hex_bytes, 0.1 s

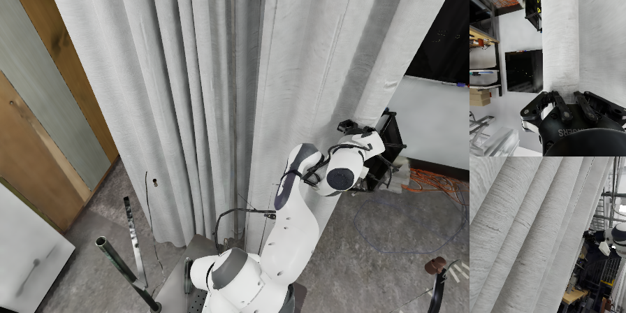R 446 745 714, 48 24 84, -87 0 50, 28. Camera 1437, 0 80 60, 100 0 0

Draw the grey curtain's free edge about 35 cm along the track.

7F5749825800800800FFF
